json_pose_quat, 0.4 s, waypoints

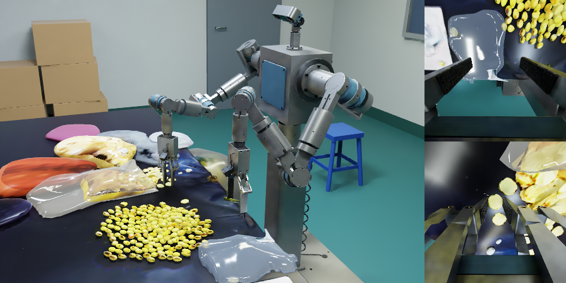R 505 -158 14, 1 1 -100, 71 -71 0, 31. L 417 403 160, 2 -1 -100, 3 -100 1, 93. Camera 940 1617 870, -32 -88 -34, -94 34 0
{"right": {"position": [0.505, -0.158, 0.014], "rotation": [0.001, -0.924, -0.383, -0.005], "gripper": 0.031}, "left": {"position": [0.417, 0.403, 0.160], "rotation": [0.006, 1.000, 0.013, 0.011], "gripper": 0.093}}

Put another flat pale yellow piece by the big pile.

{"right": {"position": [0.505, -0.158, 0.022], "rotation": [0.000, -0.922, -0.387, -0.005], "gripper": 0.026}, "left": {"position": [0.416, 0.406, 0.160], "rotation": [0.005, 1.000, 0.013, 0.011]}}
